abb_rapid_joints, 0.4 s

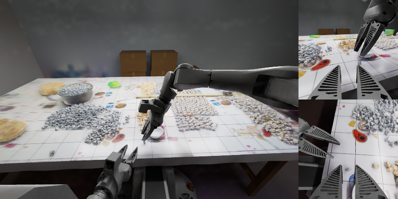R joints -5 -34 -89 -99 35 -49 51, 226 53 61, -4 41 -91, 99 10 0, 37. L joints 135 9 8 -131 1 6 -3, 163 117 32, 93 -25 -28, -26 -97 0, 47. Base. Camera -240 27 561, 86 -1 -51, -1 -100 0
T_ROB_R: MoveAbsJ [-4.5,-33.9,-89.5,-99.0,35.4,-49.3,51.1], vmax, fine, tool0;
T_ROB_R: g_MoveTo 36.9;
T_ROB_L: MoveAbsJ [135.3,9.0,7.6,-130.9,1.0,5.6,-3.0], vmax, fine, tool0;
T_ROB_L: g_MoveTo 47.4;
Set_base [0.0,0.0,0.0];

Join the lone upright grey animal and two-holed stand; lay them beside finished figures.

T_ROB_R: MoveAbsJ [-6.1,-33.7,-89.9,-98.2,35.0,-48.2,50.2], vmax, fine, tool0;
T_ROB_R: g_MoveTo 27.5;
T_ROB_L: g_MoveTo 48.3;
Set_base [-0.1,0.0,0.0];
